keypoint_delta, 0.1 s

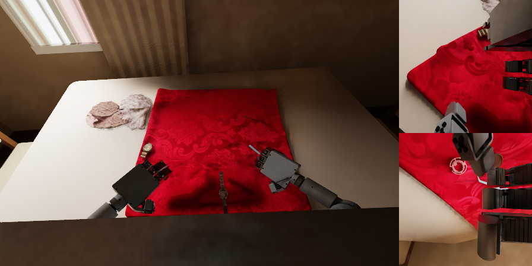R 305 674 352, 43 79 43, 40 26 -88, 0, tips -61 -85 118, -59 -91 115, -32 -94 96, -6 -90 64. L -178 625 235, -7 100 3, 21 -1 98, 85, tips -58 67 139, -77 161 130, -56 189 129, -11 105 32. Base. Camera 717, -1 78 62, 100 2 0

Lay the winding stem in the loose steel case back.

R500501502502499501502498501t500500500i500500500m500500500r500500500 L500500500501500505499500496t500501500i500499500m500500500 B500500500
